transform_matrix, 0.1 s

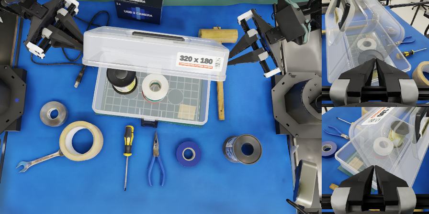R 71 -178 182, -34 82 -46, 89 44 12, 0. L 100 160 182, -45 -85 -29, -89 44 9, 0. Camera -136 3 669, 19 -5 -98, 1 -100 5
right matrix: -0.303 0.889 -0.343 0.071 0.368 0.441 0.818 -0.178 0.879 0.122 -0.461 0.182; gripper: 0.000
left matrix: -0.056 -0.892 -0.449 0.100 -0.294 0.445 -0.846 0.160 0.954 0.085 -0.287 0.182; gripper: 0.000

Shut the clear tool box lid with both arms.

right matrix: -0.302 0.875 -0.378 0.049 0.365 0.472 0.802 -0.174 0.881 0.105 -0.462 0.170
left matrix: -0.076 -0.869 -0.489 0.076 -0.298 0.488 -0.820 0.157 0.952 0.083 -0.296 0.173
